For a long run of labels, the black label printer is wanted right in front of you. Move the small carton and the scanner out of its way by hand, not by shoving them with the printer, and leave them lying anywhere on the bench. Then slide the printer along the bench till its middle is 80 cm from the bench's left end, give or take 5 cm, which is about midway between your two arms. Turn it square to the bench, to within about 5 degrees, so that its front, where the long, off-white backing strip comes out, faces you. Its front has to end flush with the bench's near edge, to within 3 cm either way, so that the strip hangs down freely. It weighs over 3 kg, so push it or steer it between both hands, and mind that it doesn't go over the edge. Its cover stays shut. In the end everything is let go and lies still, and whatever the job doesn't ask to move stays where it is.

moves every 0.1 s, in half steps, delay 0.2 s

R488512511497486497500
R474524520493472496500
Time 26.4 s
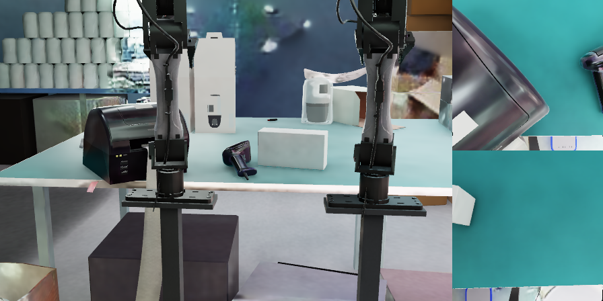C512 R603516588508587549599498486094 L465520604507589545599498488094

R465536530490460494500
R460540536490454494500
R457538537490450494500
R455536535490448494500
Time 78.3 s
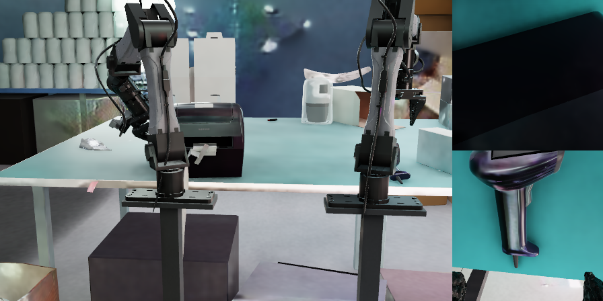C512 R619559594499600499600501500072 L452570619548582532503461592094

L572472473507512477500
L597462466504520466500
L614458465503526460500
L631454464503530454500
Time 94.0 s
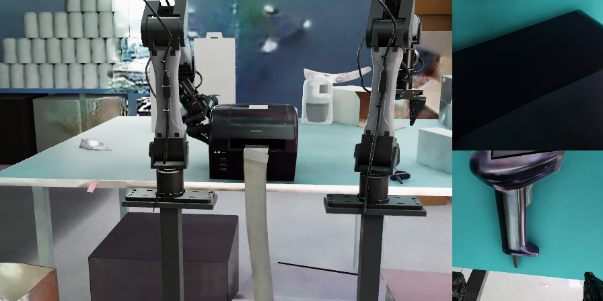C512 R619559594499600499600501500072 L493569614549580535519451585094

L543496466489512482500
L564484455487518472500
L583474445487524464500
L597466442486528458500
L614458435486532456500
L628458434486532456500
L625458434486532456500
L623460433486532453500
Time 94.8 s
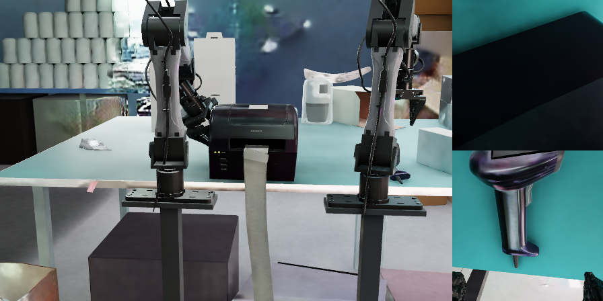C512 R619559594499600499600501500072 L493570614548581534518452586094

L637458429486534450500
L636458428485536447500
L633460428484536446500
L626460427482536444500
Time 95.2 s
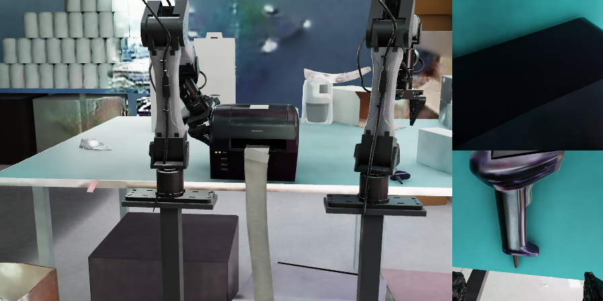C512 R619559594499600499600501500072 L494569614544582536519452586094

L639458425484536446500
L637458427484536446500
L636458425482536444500
L626460424482534444500
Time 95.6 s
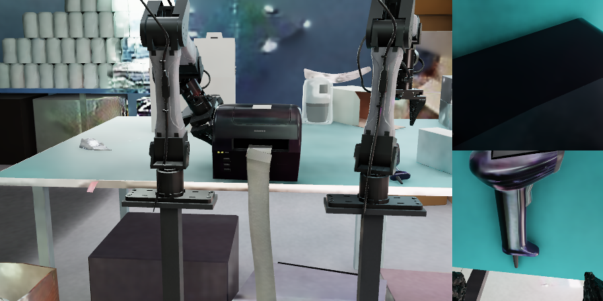C512 R619559594499600499600501500072 L497569614545582536520451585094

L633458425484534446500
L632458427483534447500
L630460426483534447500
L624460426481534446500
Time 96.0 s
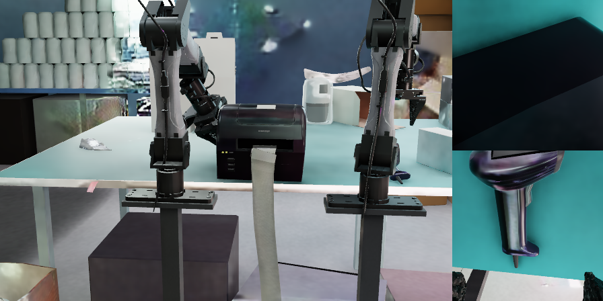C512 R619559594499600499600501500072 L499569614545581537520451585094

L630458426483534447500
L627458426483534447500
L626458424481534446500
L620460425481534446500
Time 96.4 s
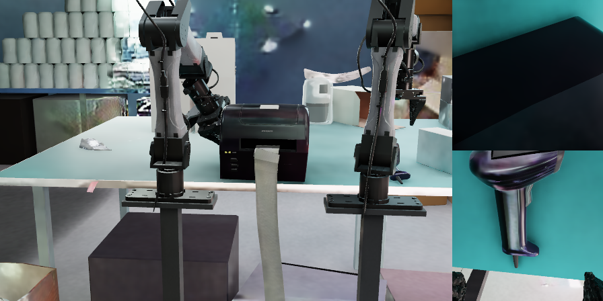C512 R619559594499600499600501500072 L501569614545581537520450584094

L627458426483534447500
L626458424483534447500
L626458424481534449500
L620458425480534447500
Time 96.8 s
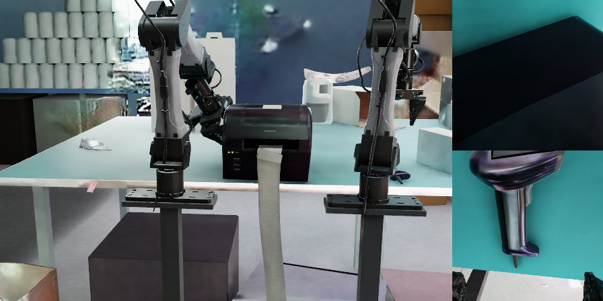C512 R619559594499600499600501500072 L503569614546580538520449584094

L619458426481536449500
L622456426481536449500
L622456426481536449500
L622456426481536449500
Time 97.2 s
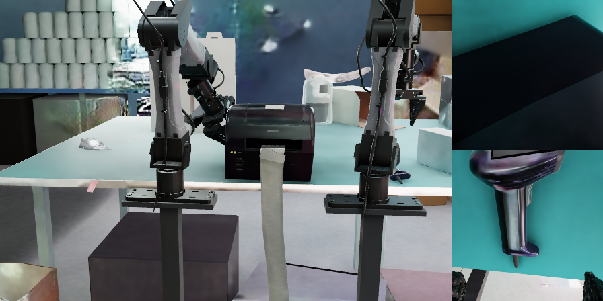C512 R619559594499600499600501500072 L504569614546580538520449584094

L622456426483536447500
L594474436482526457500
L572488446482518466500
L561496452483514471500
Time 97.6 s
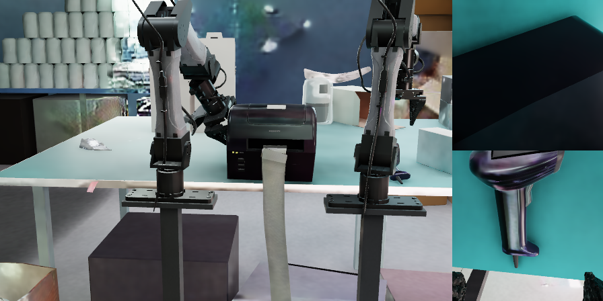C512 R619559594499600499600501500072 L505568614546580538520449584094

L548502455484510475500
L537508458485508478500
L530510460485504481500
L523514462483502483500
L518518465484502485500
L512520465484500488500
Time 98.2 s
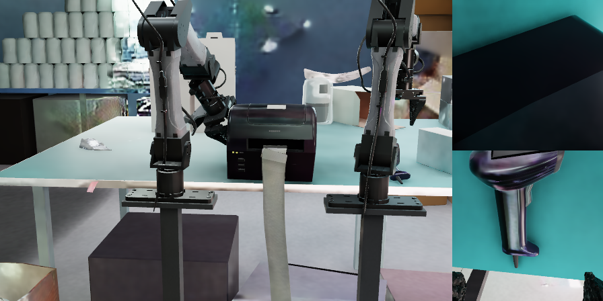C512 R619559594499600499600501500072 L505568614546580538520449584094

L508522467485498490500
L504524469484496491500
L498526469484496494500
L497526470486496495500
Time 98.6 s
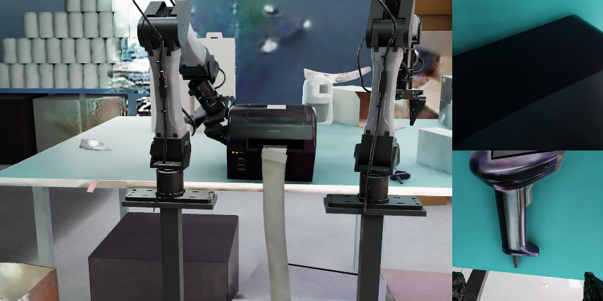C512 R619559594499600499600501500072 L505569614547580538519449584094

L497526470486496495500
L498526472486496495500
L498524472486494495500
L498524472484494497500
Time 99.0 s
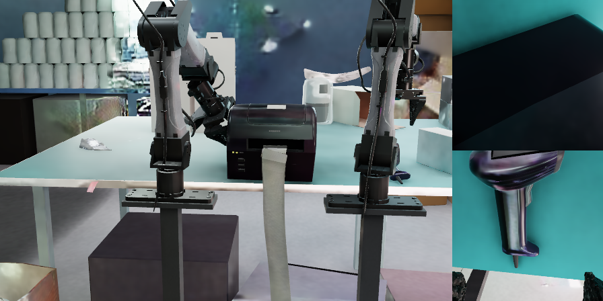C512 R619559594499600499600501500072 L505569613548579538518449584094

L498524472486496498500
L500518476489496498500
L500516479489496498500
L502512483491496498500
